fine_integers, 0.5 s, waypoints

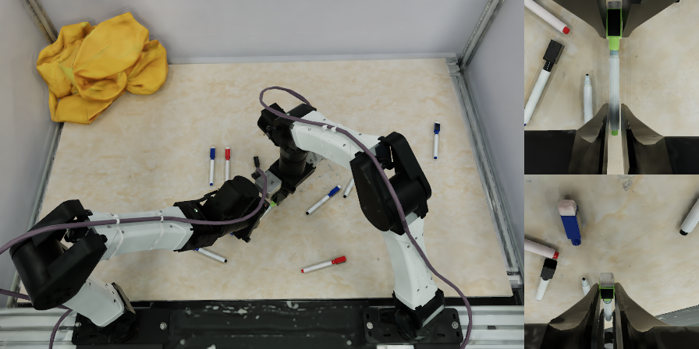R 288 -33 49, -7 5 -100, -69 -72 1, 12. L 228 24 52, 50 -47 -73, -68 -73 0, 8. Camera -162 -22 975, 48 3 -87, 0 -100 -3
28790,-3263,4887,-28913,11611,1268,1226,22840,2372,5199,25022,-9888,9898,799

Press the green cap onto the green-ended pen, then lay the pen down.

26311,-1328,5317,-28791,10999,2826,0,24388,656,7244,24165,-9377,11120,0
